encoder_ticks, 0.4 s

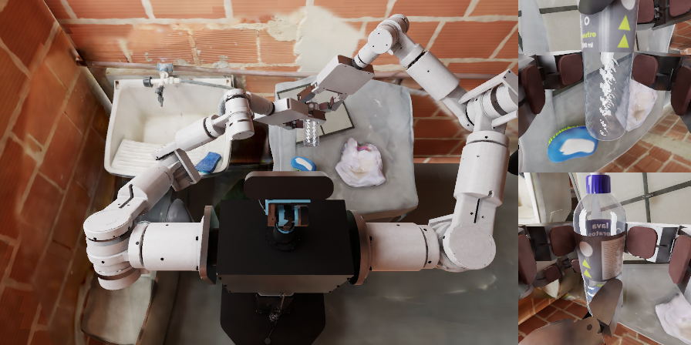R joints 12 70 10 -66 -72 -86 -135, 613 -143 151, 8 42 -91, 6 -91 -41, 27. L joints -142 -100 152 -101 -34 85 -81, 555 -147 137, 33 -60 -73, -20 -80 57, 39. Camera -199 45 1152, 47 1 -88, 0 -100 -1
2186,2848,2167,1300,1226,1068,512,27,429,910,3780,897,1666,3016,1130,39

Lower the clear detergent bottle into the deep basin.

2188,2845,2164,1294,1221,1070,513,101,424,907,3781,901,1661,3020,1129,21
